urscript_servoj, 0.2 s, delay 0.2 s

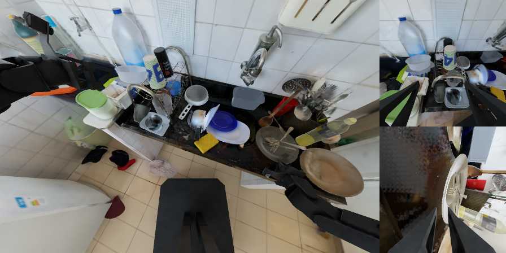R joints 25 64 47 -102 28 -33 44, 321 -411 29, 79 -25 -55, 53 -17 83, 22. L joints 53 -83 -61 121 83 14 -20, 550 323 369, 84 -35 -42, -39 -92 0, 91. Torso joints 12. Base. Camera 218 27 570, 50 0 -86, 0 -100 0
servoj([0.4343, 1.1180, 0.8261, -1.7768, 0.4899, -0.5760, 0.7707]) # right
rq_move(198) # right
servoj([0.9193, -1.4489, -1.0676, 2.1066, 1.4549, 0.2481, -0.3427]) # left
rq_move(23) # left
set_torso([0.012])
set_base([0.000, 0.000, 0.0000])

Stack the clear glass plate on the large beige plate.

servoj([0.4028, 1.1087, 0.8209, -1.7518, 0.4676, -0.5512, 0.7463]) # right
rq_move(196) # right
rq_move(21) # left
